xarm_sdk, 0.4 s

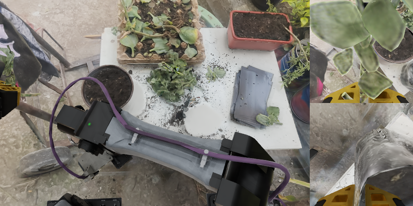R 162 115 102, -2 -4 -100, 79 61 -4, 6. L 271 326 269, 64 -41 -65, -53 -85 1, 4. Camera 62 43 719, 35 -4 -94, -4 -100 2
right.set_servo_cartesian([162.1, 114.9, 102.0, -177.8, 1.4, 127.6])
right.set_gripper_position(53)
left.set_servo_cartesian([271.0, 326.1, 269.3, 178.8, -49.4, -31.0])
left.set_gripper_position(36)

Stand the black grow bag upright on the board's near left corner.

right.set_servo_cartesian([165.5, 119.3, 104.0, -179.0, 0.8, 127.5])
right.set_gripper_position(310)
left.set_servo_cartesian([271.0, 326.2, 269.5, 178.9, -49.4, -31.1])
left.set_gripper_position(24)
